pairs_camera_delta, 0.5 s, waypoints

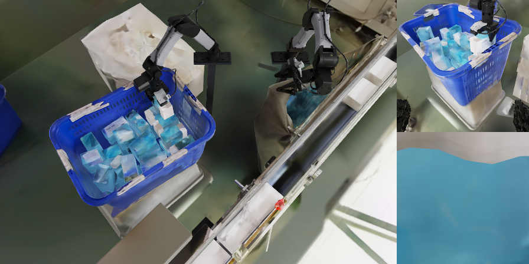R -211 -178 1660, 4 50 86, -83 50 -26, 66. L 345 -215 1350, -94 16 29, 4 -80 60, 85. Camera 1303, 0 -46 -89

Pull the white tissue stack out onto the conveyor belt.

R: position x=+8 y=-38 z=-95 rotation rx=-9.2 ry=+4.5 rz=-1.4 grip=-41 | L: position x=+0 y=+0 z=+0 rotation rx=+0.1 ry=+0.0 rz=+0.0 grip=-1
